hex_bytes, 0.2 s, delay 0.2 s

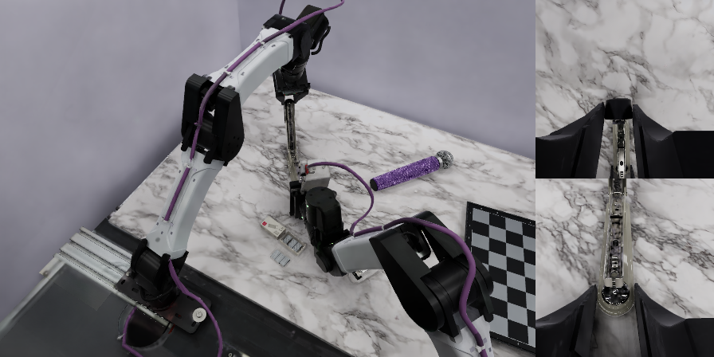R 83 709 509, -15 23 96, 99 -1 16, 37. L 51 580 718, -6 84 55, 99 -3 15, 28. Camera 726, 0 79 61, 100 1 0

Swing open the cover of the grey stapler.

800800800800800800FFF80C8058147F58037FFB71
